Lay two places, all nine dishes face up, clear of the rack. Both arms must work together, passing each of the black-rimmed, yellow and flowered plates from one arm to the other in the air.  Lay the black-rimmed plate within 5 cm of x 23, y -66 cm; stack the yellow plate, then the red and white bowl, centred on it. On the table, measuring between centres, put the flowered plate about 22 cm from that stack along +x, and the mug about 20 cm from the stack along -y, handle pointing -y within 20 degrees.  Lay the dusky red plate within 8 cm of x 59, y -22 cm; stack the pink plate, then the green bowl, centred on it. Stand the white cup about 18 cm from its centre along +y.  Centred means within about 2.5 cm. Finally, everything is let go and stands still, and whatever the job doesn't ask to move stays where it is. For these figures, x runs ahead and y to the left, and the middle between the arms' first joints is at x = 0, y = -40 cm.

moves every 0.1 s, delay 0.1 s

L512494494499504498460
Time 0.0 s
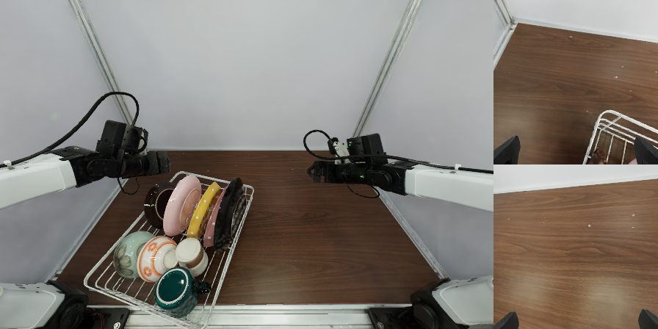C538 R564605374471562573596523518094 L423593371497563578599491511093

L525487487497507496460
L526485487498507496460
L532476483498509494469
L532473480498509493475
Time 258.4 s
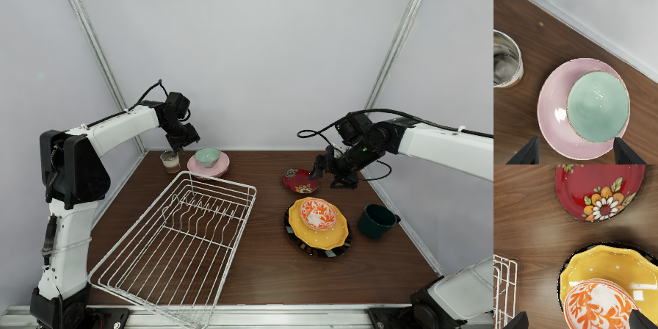C538 R558602357468590530592537487078 L440601413503581558586468541060

L500510500
L500509500
L500508500
L501506501
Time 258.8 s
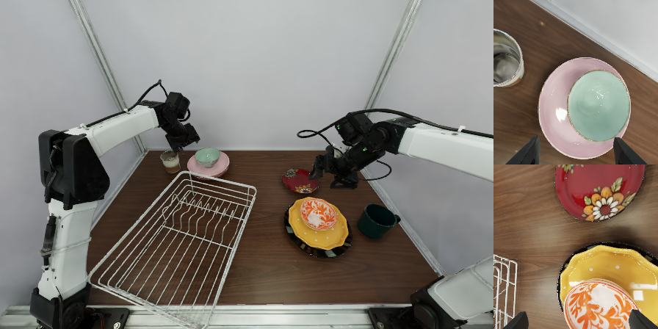C538 R558602357468590530592537487078 L440602413503582558586469541060

L501506501
L501504502
L501504502
L501504502
L501504502
L501504502
L501503502
L501503501
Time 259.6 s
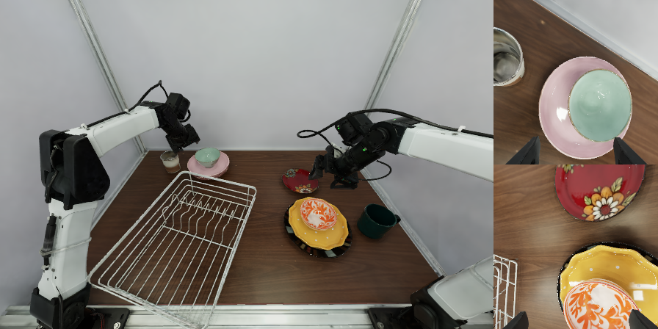C538 R558602357468590530592537487078 L440602412502582557586469541060

hold
hold
hold
hold
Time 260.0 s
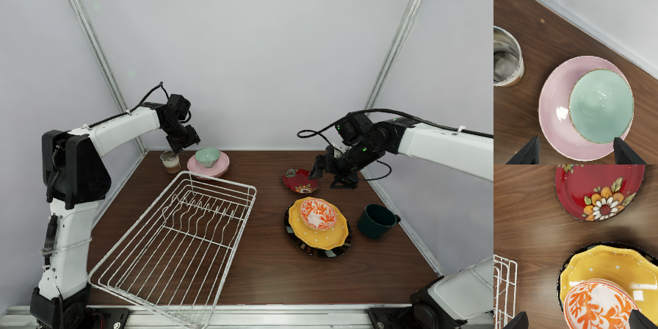C538 R558602357468590530592537487078 L440603413502582557586469541060

hold
hold
hold
hold
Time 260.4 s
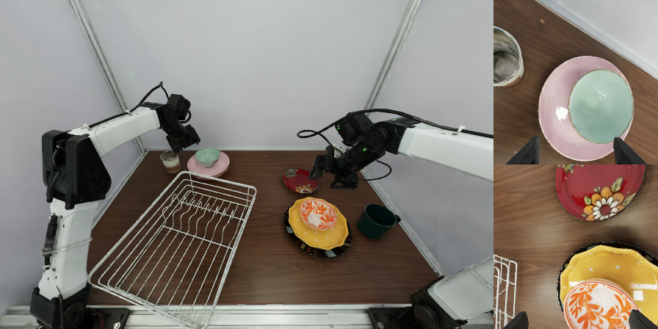C538 R558602357468590530592537487078 L440603413502582557586469541060

done
